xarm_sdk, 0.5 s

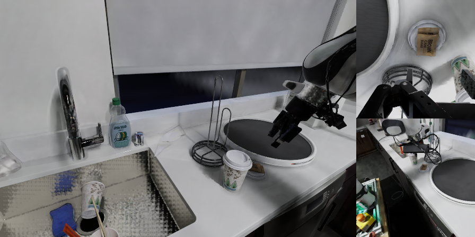R 496 35 153, 23 29 -93, -78 63 0, 66. Camera 135 556 462, 84 -36 -41, -37 -93 4
arm.set_servo_cartesian([495.8, 35.3, 152.8, 179.8, 22.1, -129.0])
arm.set_gripper_position(663)

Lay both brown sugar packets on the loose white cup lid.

arm.set_servo_cartesian([496.0, 35.4, 152.5, 179.7, 21.9, -129.1])
arm.set_gripper_position(665)
